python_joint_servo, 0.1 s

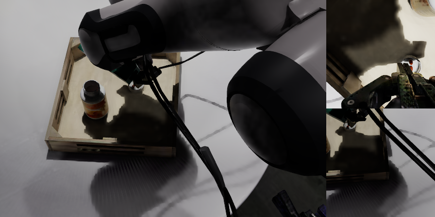R joints 6 41 -6 -96 7 134 73, 679 17 47, 0 0 -100, 97 25 0, 5. Camera 160 278 806, 47 -30 -83, -54 -84 0
arm.servo_j([0.113, 0.718, -0.097, -1.675, 0.122, 2.341, 1.273])
arm.gripper.move(0.005)

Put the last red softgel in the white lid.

arm.servo_j([0.106, 0.780, -0.095, -1.606, 0.109, 2.333, 1.246])
arm.gripper.move(0.000)
